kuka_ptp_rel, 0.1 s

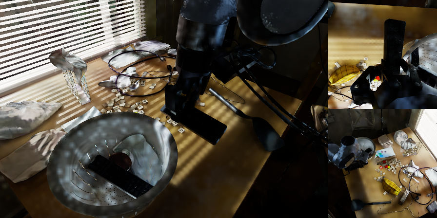R joints 6 6 2 -134 6 147 30, 532 88 189, 10 8 -99, 42 90 11, 51. Camera 477 476 529, 19 -74 -65, -97 -26 1

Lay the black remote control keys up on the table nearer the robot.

PTP_REL {A1 -0.72, A2 0.11, A3 0.00, A4 -1.49, A5 3.91, A6 0.61, A7 -4.11}
GRIP(11.8)
